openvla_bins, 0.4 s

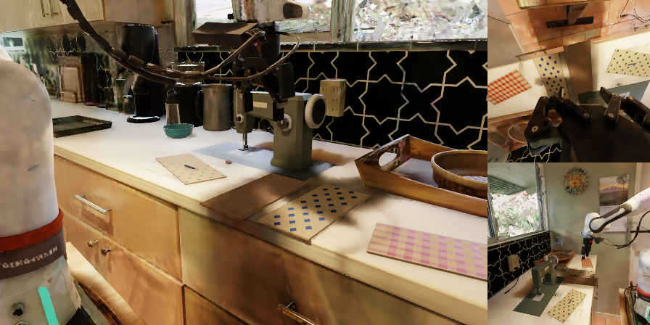R 37 -88 672, 8 91 41, -60 -29 75, 89. Camera 293, 0 -96 -29

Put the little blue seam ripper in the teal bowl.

115 131 145 121 97 121 229
